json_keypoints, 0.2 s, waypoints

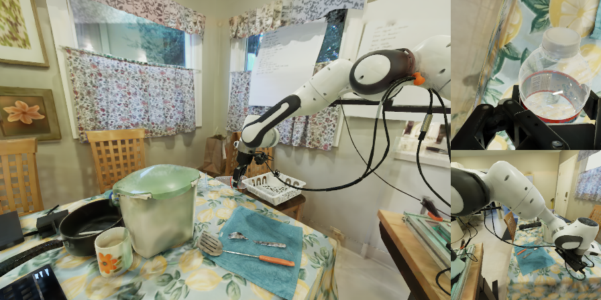R 713 -255 76, 16 10 -98, -1 100 10, 63. Camera 454 524 481, 38 -88 -27, -92 -40 4
{"arm": {"points": [694.6, -266.8, 194.2, 713.7, -296.1, 72.2, 713.2, -213.9, 80.3]}}

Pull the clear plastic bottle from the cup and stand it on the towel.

{"arm": {"points": [678.7, -243.6, 220.7, 682.6, -243.3, 98.9, 687.7, -201.5, 106.7]}}
